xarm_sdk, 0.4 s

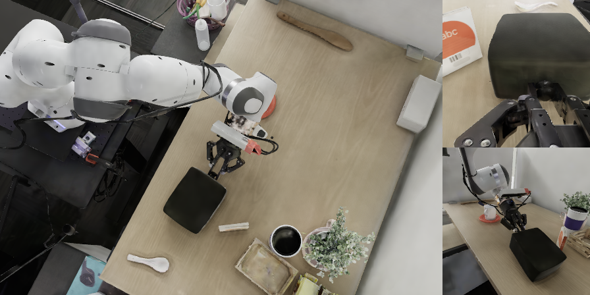R 550 -15 65, -12 -85 -51, -99 14 -1, 24. Camera 683 -221 1292, -12 23 -97, 91 41 -1
arm.set_servo_cartesian([549.7, -15.2, 64.9, -179.0, -59.4, -99.2])
arm.set_gripper_position(232)

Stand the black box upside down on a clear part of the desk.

arm.set_servo_cartesian([537.1, -8.6, 35.7, -180.9, -48.6, -99.9])
arm.set_gripper_position(0)
